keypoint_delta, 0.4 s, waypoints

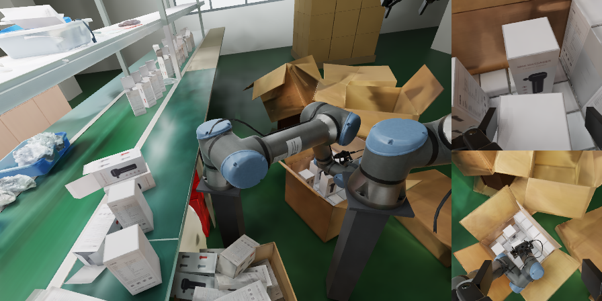R 555 138 825, 13 86 49, 96 1 -27, 88. L 524 975 1002, -19 72 66, 97 5 23, 87. Camera 1314, -8 59 81, 99 13 0

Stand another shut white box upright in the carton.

L482364461495540454487511470
